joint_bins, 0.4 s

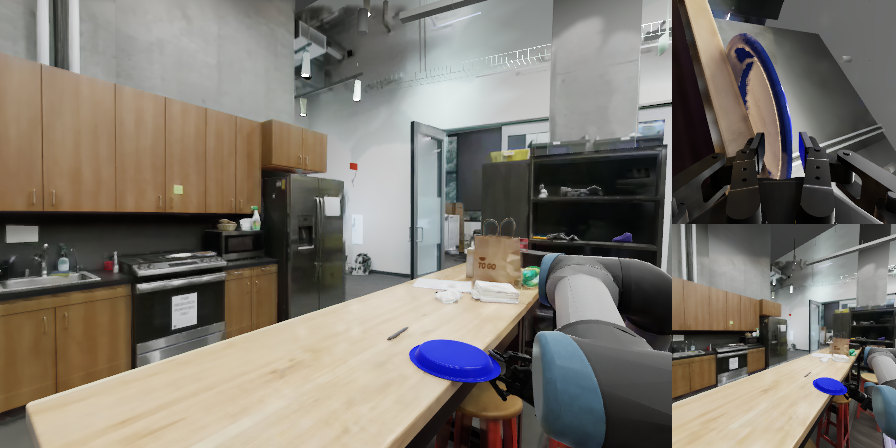R joints -265 -7 60 -3 -46 51, 345 -442 0, 66 52 54, -42 -34 84, 32. Camera 162 468 386, 61 -79 -4, -79 -61 2

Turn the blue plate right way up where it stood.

128 127 129 126 129 130 1
